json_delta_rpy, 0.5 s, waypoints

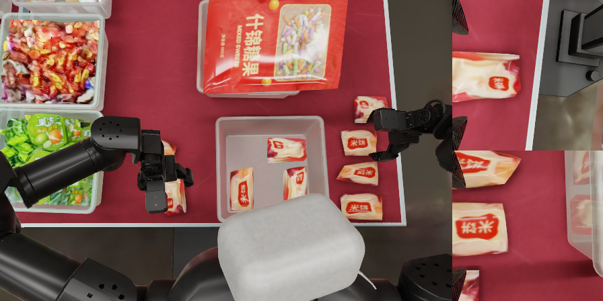R 368 -350 74, 0 31 -95, 100 0 0, 90. L 222 230 73, -30 -3 -95, -11 99 0, 90. Camera 151 67 1124, 17 0 -99, 0 -100 0

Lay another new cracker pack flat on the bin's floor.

{"right": {"position": {"x": 0.0, "y": -0.1, "z": -0.2}, "rotation": {"roll": 0.0, "pitch": 0.0, "yaw": -0.1}}, "left": {"position": {"x": -2.3, "y": 1.9, "z": -14.6}, "rotation": {"roll": 0.0, "pitch": 0.0, "yaw": 0.5}, "grip": 0.99}}
